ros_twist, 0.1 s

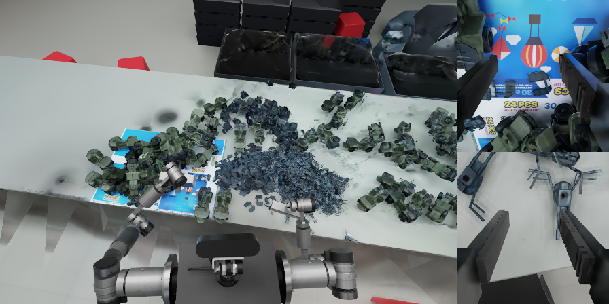R 352 -325 82, 24 -11 -96, -38 -92 1, 34. L 480 212 175, 17 -3 -99, 16 99 0, 44. Camera -105 9 1384, 55 -3 -83, -4 -100 1

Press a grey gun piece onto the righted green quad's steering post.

right_twist: {linear: {x: -0.015, y: -0.074, z: -0.130}, angular: {x: 0.01, y: 0.01, z: 0.09}}
right_gripper: {position: 0.034}
left_twist: {linear: {x: 0.000, y: 0.000, z: 0.000}, angular: {x: 0.00, y: 0.00, z: 0.00}}
left_gripper: {position: 0.044}
